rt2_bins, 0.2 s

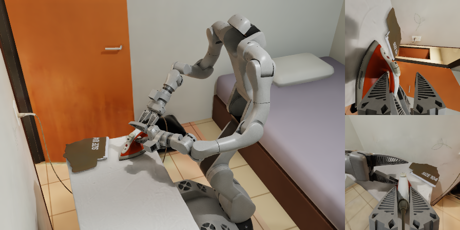R 517 -11 102, 72 44 -54, 52 -85 0, 43. L 568 29 124, 51 -82 -24, 21 -15 97, 94. Camera 892 1483 1237, -28 -78 -56, -94 34 0

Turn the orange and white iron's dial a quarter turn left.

0 128 128 128 128 128 128 255 119 126 128 128 128 128 52
